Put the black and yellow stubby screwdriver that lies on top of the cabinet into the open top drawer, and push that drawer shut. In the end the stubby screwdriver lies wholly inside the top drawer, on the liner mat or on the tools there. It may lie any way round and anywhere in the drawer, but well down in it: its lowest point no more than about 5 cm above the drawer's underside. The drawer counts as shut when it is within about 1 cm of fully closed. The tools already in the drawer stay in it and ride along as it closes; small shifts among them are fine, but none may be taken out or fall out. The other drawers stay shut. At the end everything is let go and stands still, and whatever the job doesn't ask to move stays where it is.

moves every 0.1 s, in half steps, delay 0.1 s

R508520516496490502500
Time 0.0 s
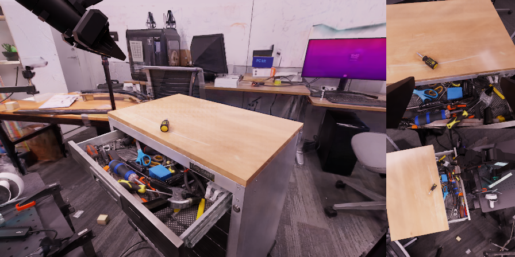C525 R452510369559566547562501421087

R518540530493480503500
R528564547488466503491
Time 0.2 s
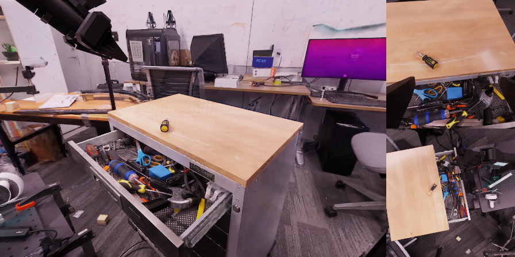C525 R454513372555567549567500425087

R534576556486460505491
R534584559484456506493
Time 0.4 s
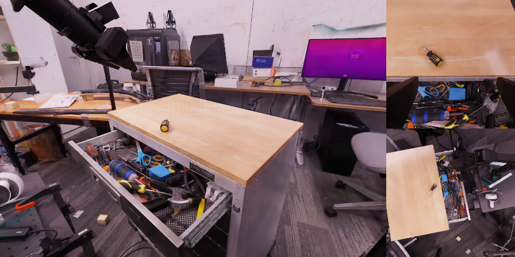C525 R457521377547571553577498436074

R536582560485456507500
R534582562485456507492
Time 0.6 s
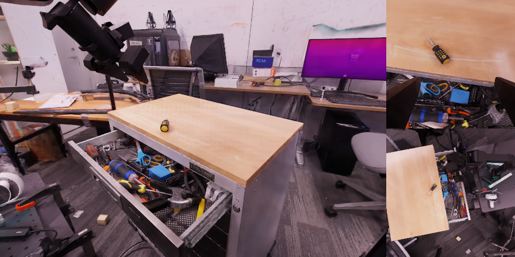C525 R460530383536575556586497448068

R534584562484456506500
R536580560485458504491
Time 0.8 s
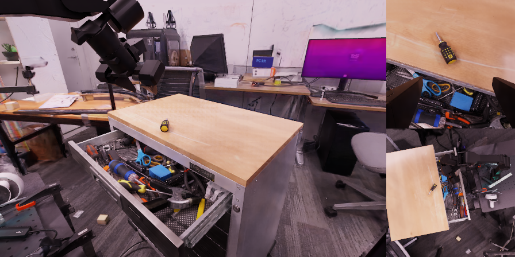C525 R464538389525578557592497462063

R534580559486458505500
R533576553486460505492
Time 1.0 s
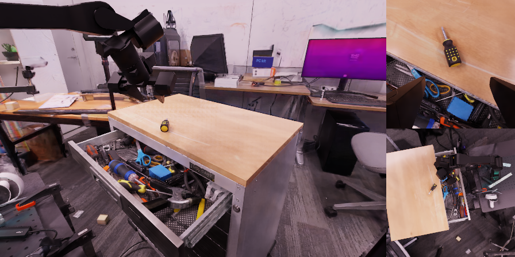C525 R467547395515582556597498476057

R531570549486462505500
R519538528493478503500
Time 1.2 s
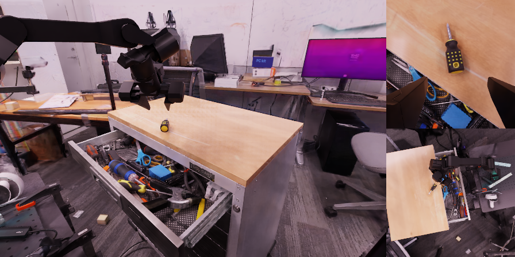C525 R470554400506584553599500490053

R506510509499492502500
hold
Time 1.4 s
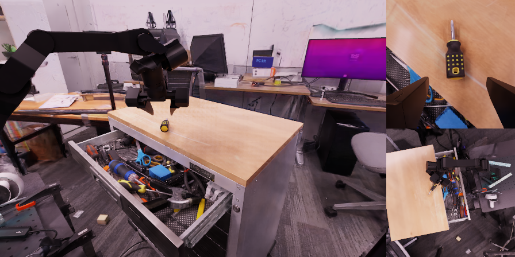C525 R470556401503585553600500494057

R500496500
hold
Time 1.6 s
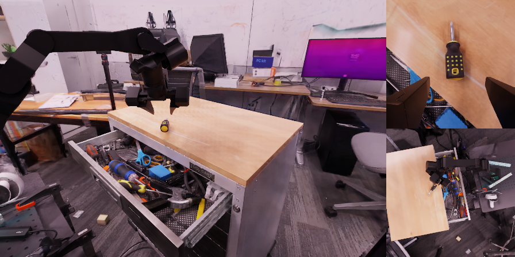C525 R470556401503585553600501494056

hold
R501518508
R500538520
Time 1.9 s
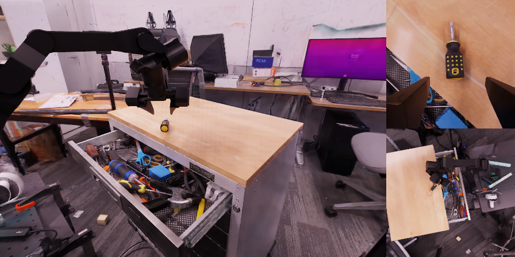C525 R470557401503585553600500494056

R502554528
R502558528
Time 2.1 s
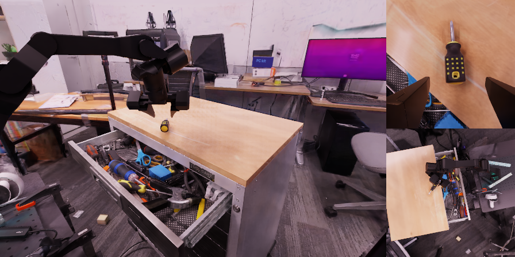C525 R470562404503585553600501494056

R503554527
R502550524
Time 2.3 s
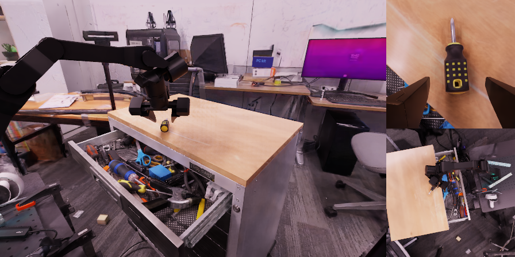C525 R471568406503585553600501494056

R501530516498500499461
R502514504498500499461
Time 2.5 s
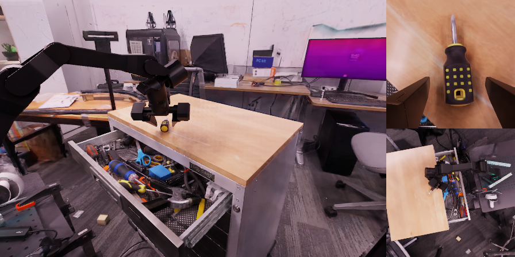C525 R470572409503585553600500494043

R500500500500500500475
R501498498500500500493
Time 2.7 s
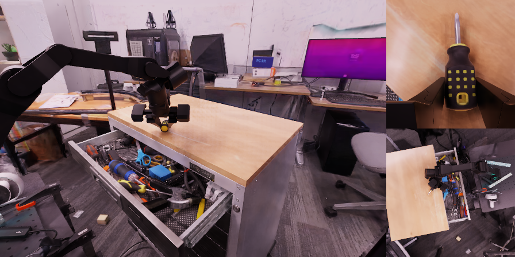C525 R471572408503585553600500494025

R500498500500500500494
R500500500501500498494
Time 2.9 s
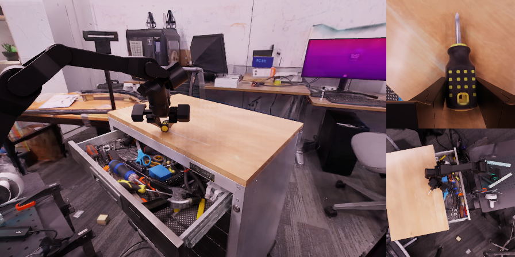C525 R470572408503585552600500494025

R500500500500500500504
R480478500500500500490
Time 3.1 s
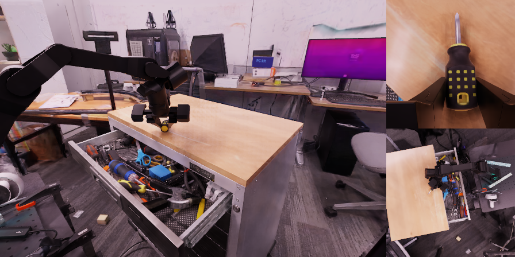C525 R471572408503585553600500494025

R461454499
R428456500499514502504
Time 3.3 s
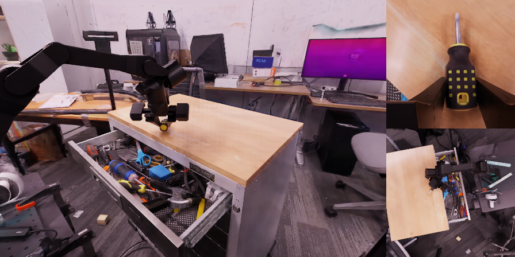C525 R467568408503585553600500494025

R406466501498526503500
R393490502495536504500
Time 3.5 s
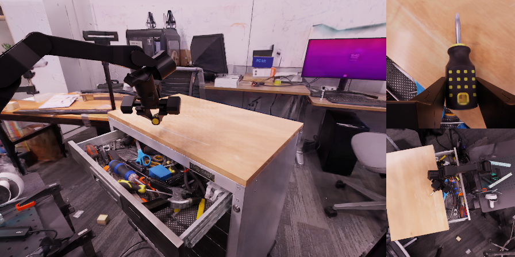C525 R458564409507586551599501485025

R391502501495542504500
R392508499495544504490
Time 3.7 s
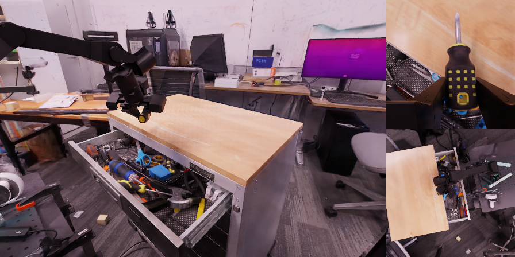C525 R447564409513587548596501472025

R391508501495544506490
R391508501495544506504
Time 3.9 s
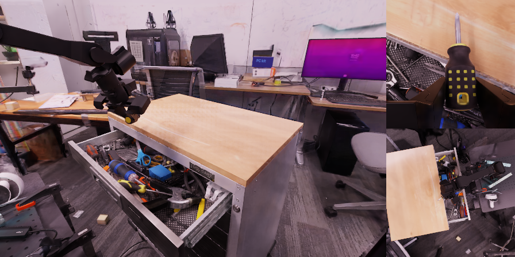C525 R436564409519588543591500458025

R390506499496544505500
R398508501495542504500
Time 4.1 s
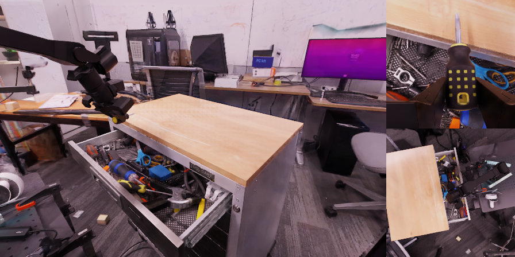C525 R425565409525589538583500445025

R407506499495538504500
R450504498498522503490
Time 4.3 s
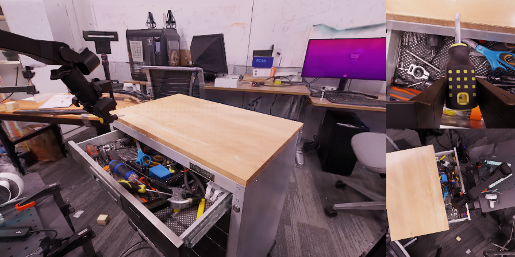C525 R415565410529590532575499434025

R486500499500508500490
R504502498500500500504
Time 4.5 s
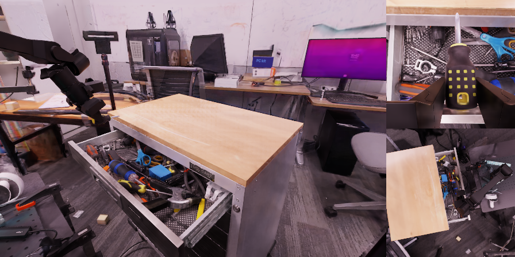C525 R414565409530590531573499431025

hold
hold
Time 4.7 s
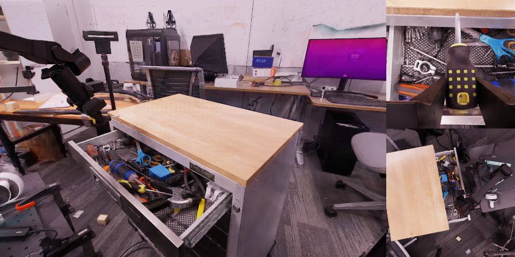C525 R413565409530590531573499432025

hold
R500500500500500500490
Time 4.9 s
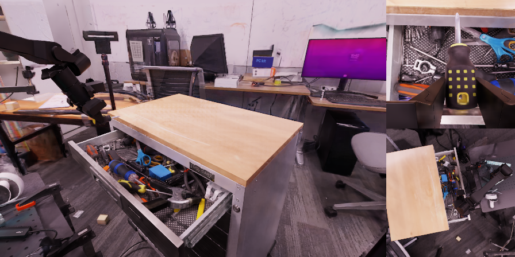C525 R413565409530590531573499432025

R500532503496500502490
R501562506493502507504
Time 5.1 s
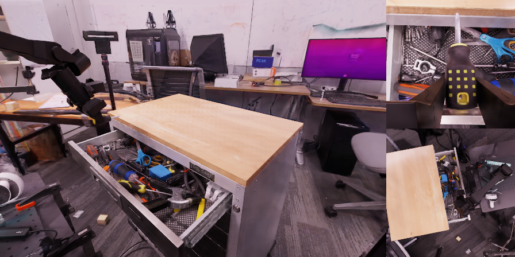C525 R413567410530590531573499432024

R503596507486504512500
R504606508485504514500
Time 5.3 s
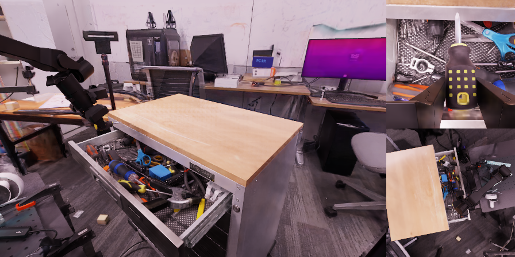C525 R414576410527593526572499431025

R507596510487502511500
R511578513490502507490
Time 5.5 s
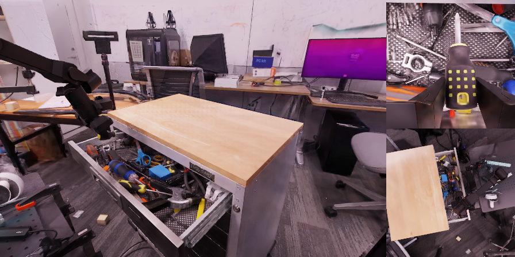C525 R414586411523595521571499430025

R528544530498502499490
R545520550506502495504
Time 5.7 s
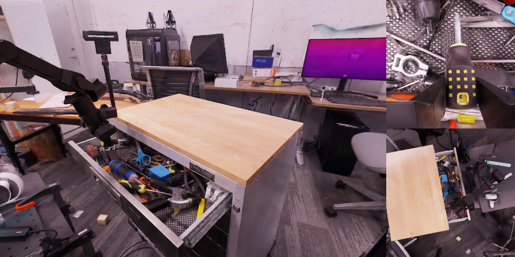C525 R416592413522596519571498429024

R550510553511500491500
R547510548513500489500
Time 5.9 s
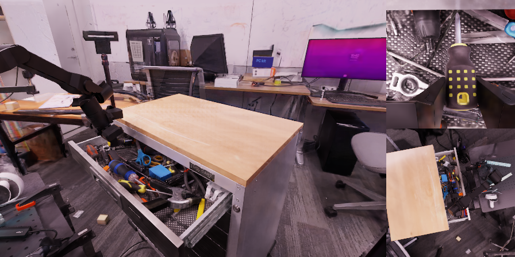C525 R421593419525594523570499429025

R529520528512500487500
R516524516515500486490
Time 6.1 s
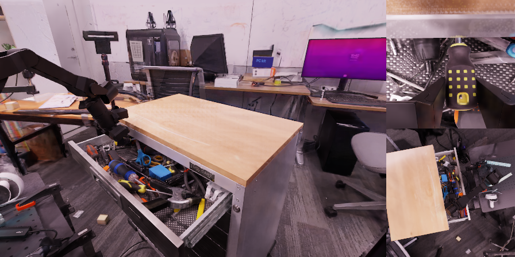C525 R425594422529592528570500429025

R506532505516500484490
R502534501517500483504
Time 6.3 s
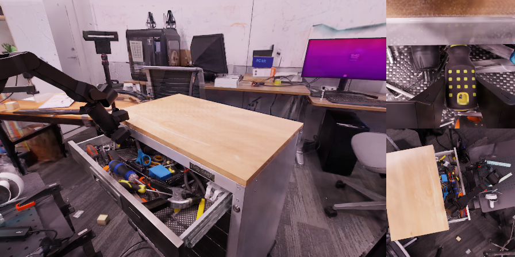C525 R425598423533588533571500429024

R500530500514502483500
R500526500514502488500
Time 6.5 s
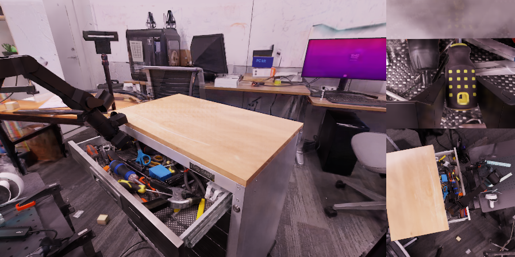C525 R425601423539584538570499429025

R500514500507500493519
R501506498501500498519
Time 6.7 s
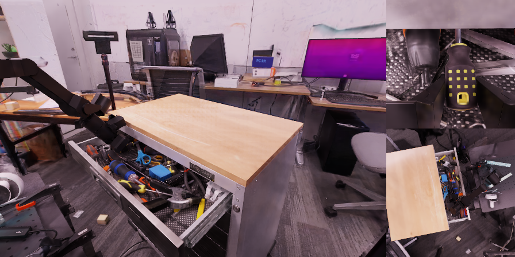C525 R426602423542581541570500429031

R500504500499500502513
hold
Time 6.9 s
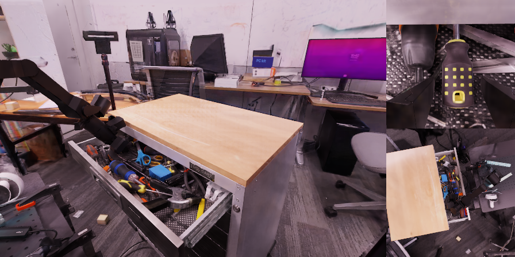C525 R425603423541582540570500429042

hold
hold
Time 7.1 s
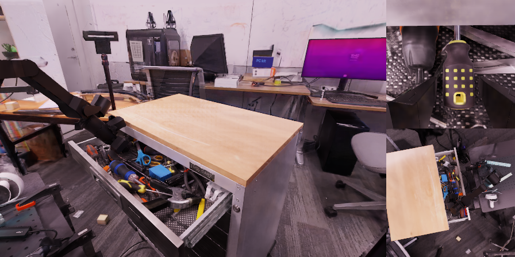C525 R425603423541582540570500429042

hold
R498476496
R494452491
R475426472496498502500
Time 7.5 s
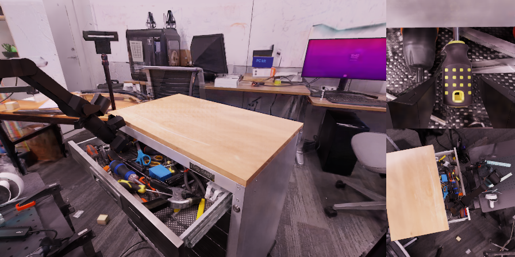C525 R425598422541582540570500429042

R457414457494496505500
R434428430489494509500
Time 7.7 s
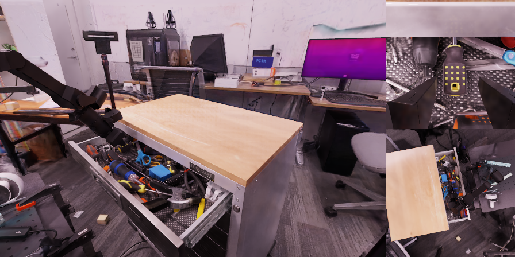C525 R421589418539583539571499430042

R420444416486494512500
R411476404486496512500
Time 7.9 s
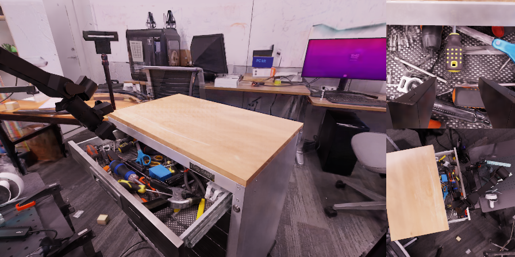C525 R413583410535587536573499431042

R408496402489500512500
R417510410491500509500
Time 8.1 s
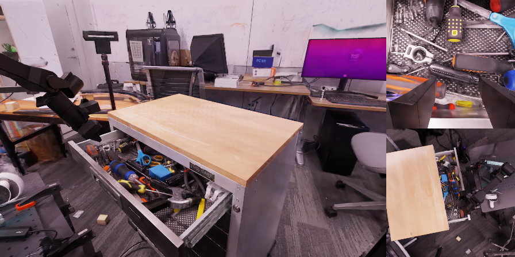C525 R404582401531589533573499432042

R425514419493500507500
R456536448494500505500
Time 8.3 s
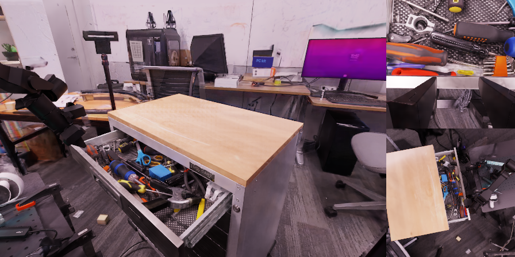C525 R397583393529591531573499432042

R480558476
R500566500
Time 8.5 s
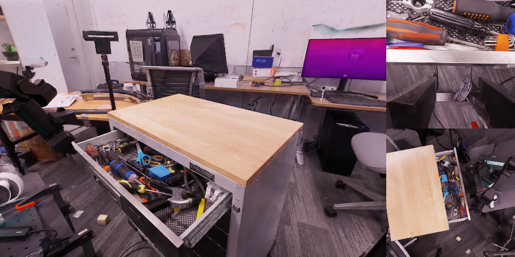C525 R394588390529591529573499431042

R507568507
R508540506
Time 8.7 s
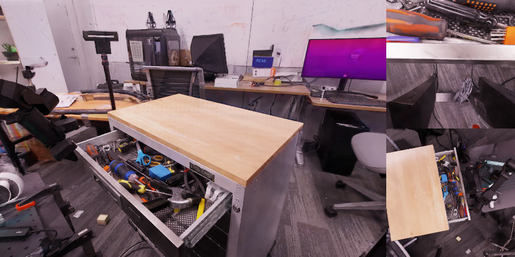C525 R395595390529591529573499431042

R502516501
hold
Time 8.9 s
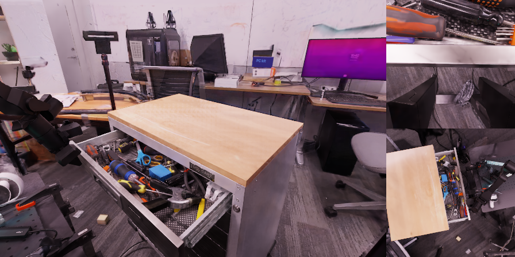C525 R395596390528591529573499431042

hold
hold
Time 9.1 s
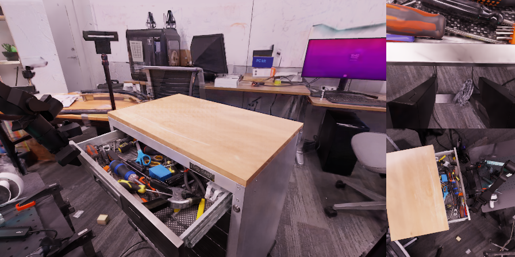C525 R395596390528591529573499432042

hold
R507498507
R516498516
R526496529502500497500
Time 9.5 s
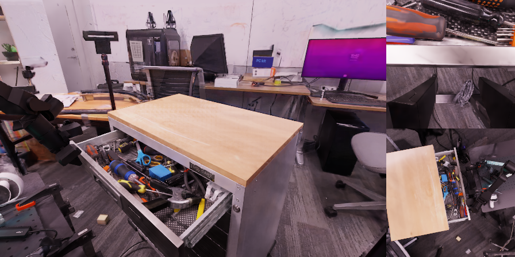C525 R396596392528591529573499431042

R529500531504500495500
R545498547507502493500
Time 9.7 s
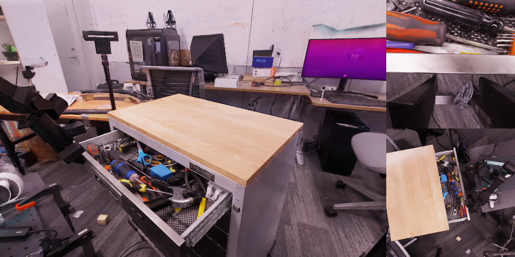C525 R399596395529591530573499432043

R557498558510502493500
R564496566511500491500
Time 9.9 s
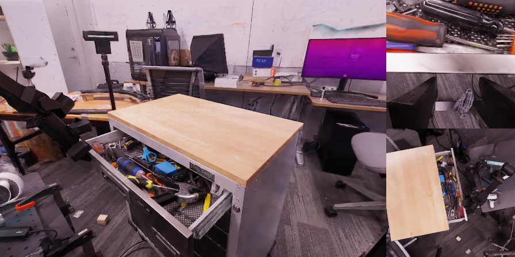C525 R404596400531589532573499431043

R564496568511500488500
R566496570510500490500
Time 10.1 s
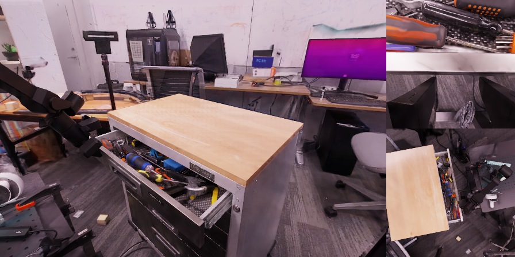C525 R410596407534587536573499432043

R566496570510500490500
R564496566510500490500
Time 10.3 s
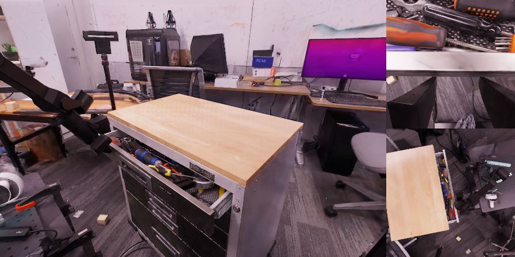C525 R417596414537584539573499432043

R560496563510500490500
R550498551509500491500
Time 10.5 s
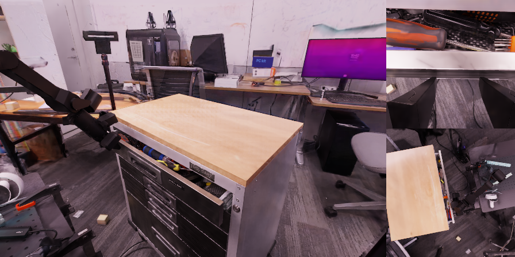C525 R423596420540582541573499432043

R540498541507502493500
R525498528505500496500
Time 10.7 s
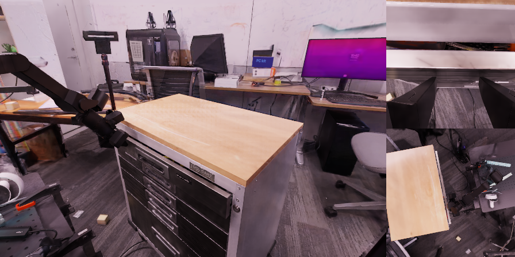C525 R427596424542580544573499431043

R517498517
R509500509
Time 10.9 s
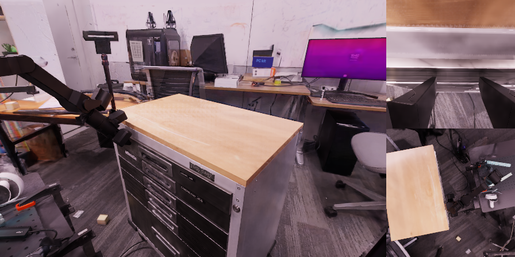C525 R428596426542579544573499432043

R505500504
R503500502
